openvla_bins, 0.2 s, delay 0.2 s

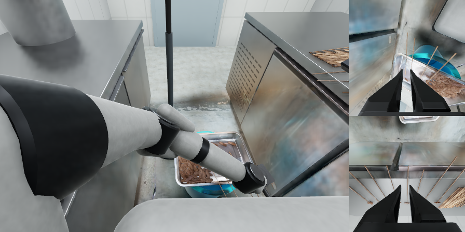R 532 -74 402, 27 68 68, 1 -71 70, 18. L 308 258 607, 33 47 82, -87 48 7, 16. Base. Camera 1090, 0 -70 -71

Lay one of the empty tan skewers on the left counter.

129 128 128 128 128 128 50 129 131 131 128 129 128 45 128 128 128
